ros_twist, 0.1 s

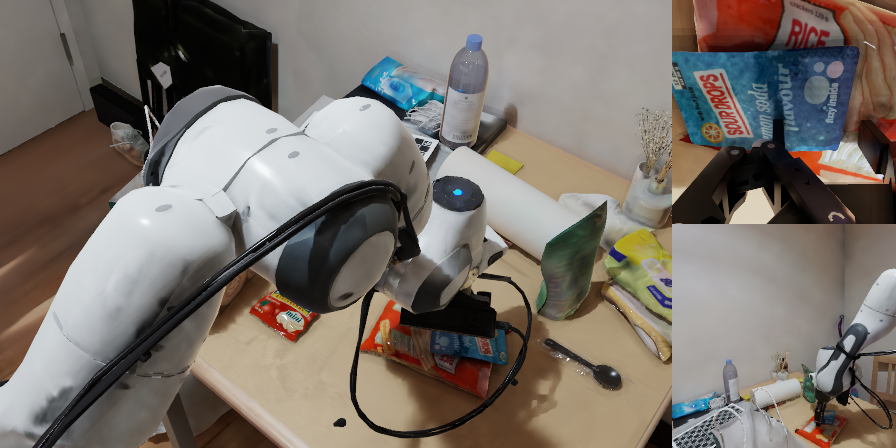R 630 -32 30, 14 3 -99, -47 88 -4, 57. Camera -8 -330 971, 54 44 -72, 64 -77 0

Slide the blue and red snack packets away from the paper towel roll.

twist: {linear: {x: 0.000, y: 0.000, z: 0.000}, angular: {x: 0.00, y: 0.00, z: 0.00}}
gripper: {position: 0.058}
